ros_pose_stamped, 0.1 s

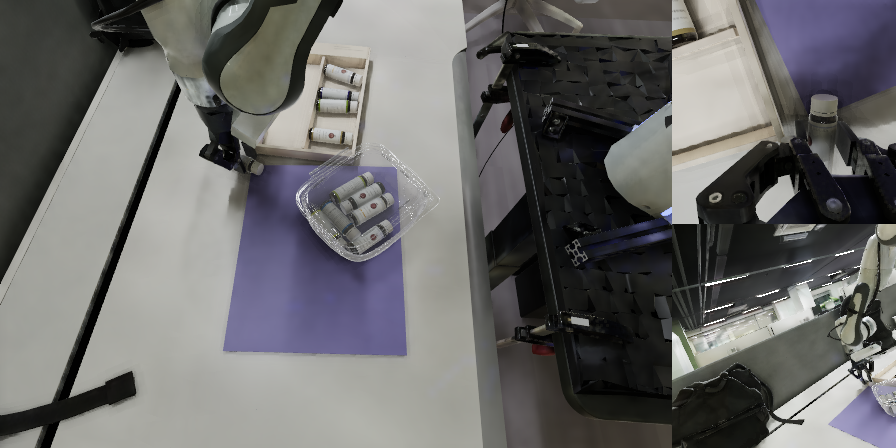R 640 -42 23, -4 0 -100, 39 92 -1, 33. Camera 452 351 566, 3 -45 -89, -100 -7 0
pose: {position: {x: 0.6400, y: -0.0424, z: 0.0226}, orientation: {x: -0.201, y: -0.979, z: 0.003, w: 0.018}}
gripper: {position: 0.0328}

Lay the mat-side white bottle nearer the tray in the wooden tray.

pose: {position: {x: 0.6488, y: -0.0428, z: 0.0163}, orientation: {x: -0.192, y: -0.981, z: 0.000, w: 0.004}}
gripper: {position: 0.0320}
